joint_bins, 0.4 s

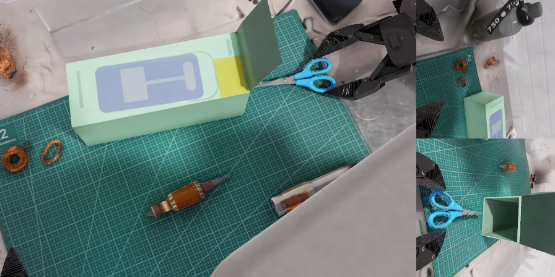R joints -6 -44 15 -76 -16 -14 75, 380 -227 31, 10 86 -50, 99 -11 0, 64. L joints 57 8 49 -160 27 48 -33, 266 341 184, 78 -21 -59, -27 -96 -1, 92. Camera 152 64 826, 23 -8 -97, -33 -94 0

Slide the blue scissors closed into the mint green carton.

120 131 130 134 130 130 129 63 128 128 128 128 128 128 128 255
